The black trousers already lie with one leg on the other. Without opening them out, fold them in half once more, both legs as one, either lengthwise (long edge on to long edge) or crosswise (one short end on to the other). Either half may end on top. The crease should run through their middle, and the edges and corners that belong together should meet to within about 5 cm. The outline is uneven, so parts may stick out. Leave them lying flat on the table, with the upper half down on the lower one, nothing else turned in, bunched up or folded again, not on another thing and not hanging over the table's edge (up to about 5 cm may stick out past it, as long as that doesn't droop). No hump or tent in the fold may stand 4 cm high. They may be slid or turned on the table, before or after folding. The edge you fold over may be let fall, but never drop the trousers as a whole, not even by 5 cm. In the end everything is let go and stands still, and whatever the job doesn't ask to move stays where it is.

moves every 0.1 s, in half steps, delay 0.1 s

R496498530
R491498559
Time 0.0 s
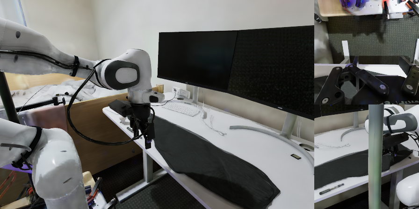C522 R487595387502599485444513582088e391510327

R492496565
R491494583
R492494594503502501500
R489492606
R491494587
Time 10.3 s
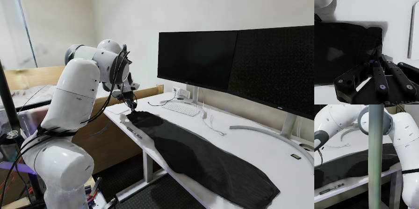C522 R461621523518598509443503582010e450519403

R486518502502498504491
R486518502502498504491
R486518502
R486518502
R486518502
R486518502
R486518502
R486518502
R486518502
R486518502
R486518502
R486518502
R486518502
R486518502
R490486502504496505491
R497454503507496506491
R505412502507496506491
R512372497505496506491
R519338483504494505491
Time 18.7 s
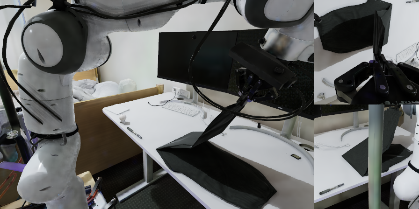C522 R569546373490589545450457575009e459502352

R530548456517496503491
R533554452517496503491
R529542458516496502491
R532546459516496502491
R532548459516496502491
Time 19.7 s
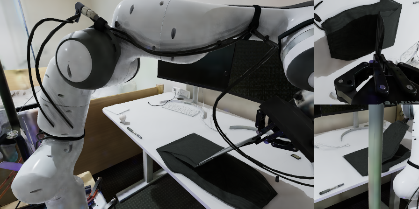C522 R578571359482582555454444569009e475511349

R528548465515498500491
R528554465515498500491
R527556468515498500491
R529564467515498500491
R526550471514498498491
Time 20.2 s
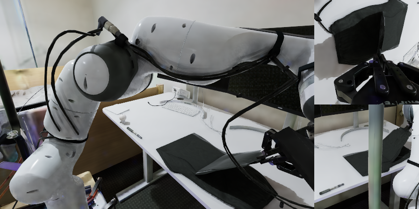C522 R581584353479578559457439566009e483517346

R525556473514498498491
R523564479514498498491
R523570483515498500491
R522564486513498499491
R523556487512498497491
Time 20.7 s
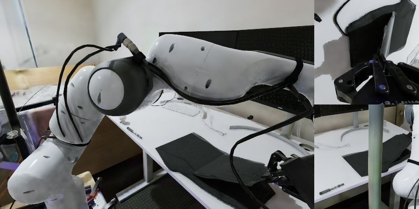C522 R584597348477576561459436564009e489523344

R522544490511498495491
R523534492511498495491
R521530493510498493491
R519526494510498493491
R519522494508500494491
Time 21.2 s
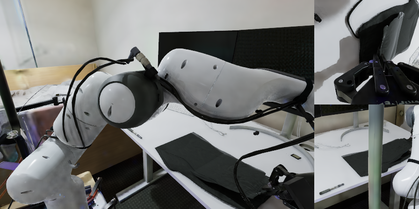C522 R586606346476574563459434563009e493529342

R519520494508500494491
R519520494508500494491
R519520494508500494491
R519516494510500493491
R517510494509500491491
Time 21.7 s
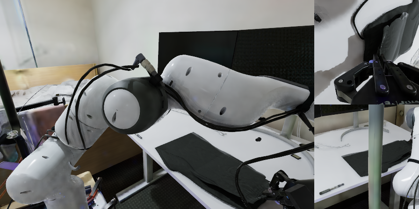C522 R586610345475574563460433562009e495531341

R516504497509500491491
R516500497507500492491
R516498497507500492491
R516496497507500492491
R514496496507502492491
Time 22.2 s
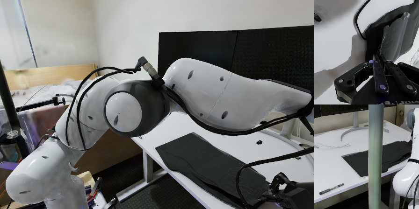C522 R587611345475573564459432561009e496532340

R514496496504502494491
R511496495
R509498496
R505498498
hold
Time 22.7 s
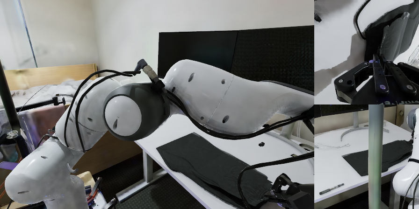C522 R588610345477572566457432559009e496533339

hold
hold
hold
hold
R498500501500500500522
R498500501500500500522
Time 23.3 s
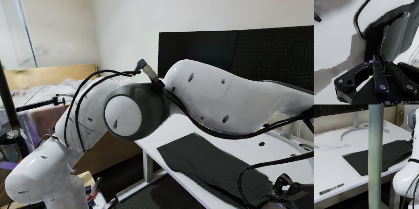C522 R589611344477572565457432560009e496533339

R498500501500500500522
R491498504502500504511
R489498505
R489498505
R489498505
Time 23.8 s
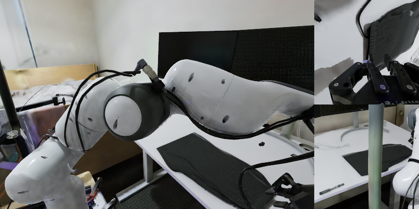C522 R590611344479573565457433561031e496533339

R489498505
R491498504
R493498503
R496498502
hold
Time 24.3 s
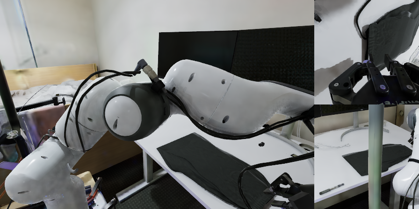C522 R589611344477572565457432560031e496533339

R491476500494500496518
R483456497490500492518
R468424492481500487529
R457402487474500481519
R444386483469500479526
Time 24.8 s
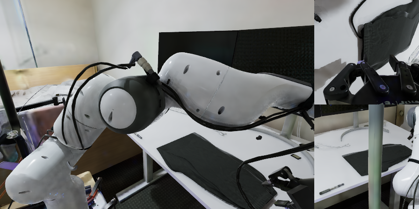C522 R588605344479574564456435562057e492528341

R436378485467500475516
R436390485468502477525
R440406488471502480516
R454444490481502487508
R472478491487502491500
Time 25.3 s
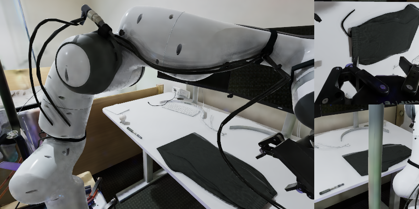C522 R580583343489585551449452571089e476511346

R485504487489500496500
R495516485490500498500
R501516487490500498500
R504510485489500496500
R504502489492498497500
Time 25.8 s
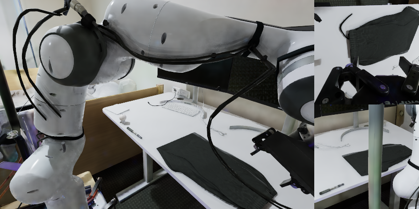C522 R577582343491587549449454572088e470508346

R501496493
R498494496
R498494496
hold
hold
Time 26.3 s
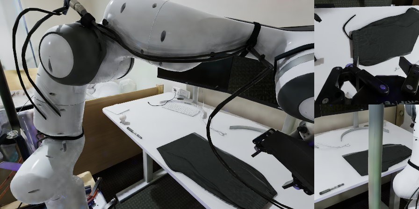C522 R577582341492588546448457574088e470507347

hold
hold
hold
hold
hold
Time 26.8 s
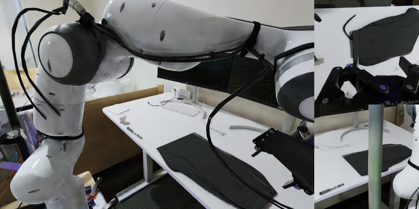C522 R577582341492588546448457574088e469507347

hold
hold
hold
hold
hold
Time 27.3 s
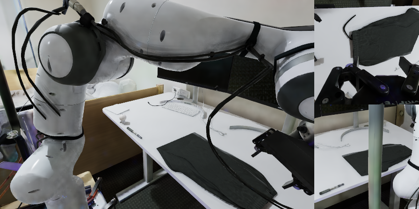C522 R577582341492588546448457574088e469507347

hold
hold
hold
hold
hold
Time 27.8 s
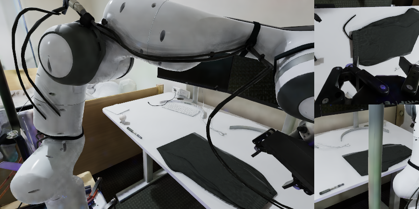C522 R577582341492588546447457573088e469507347

done
